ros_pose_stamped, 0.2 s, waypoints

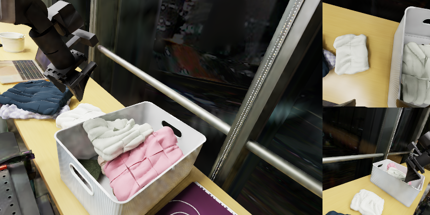R 468 160 232, 53 17 -83, 37 -93 5, 73. Camera 310 -412 551, 59 64 -48, 79 -57 21
pose: {position: {x: 0.4675, y: 0.1604, z: 0.2321}, orientation: {x: -0.938, y: -0.189, z: -0.290, w: 0.031}}
gripper: {position: 0.0732}

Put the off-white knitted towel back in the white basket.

pose: {position: {x: 0.4366, y: 0.1891, z: 0.2576}, orientation: {x: -0.936, y: -0.206, z: -0.282, w: 0.052}}
gripper: {position: 0.0730}
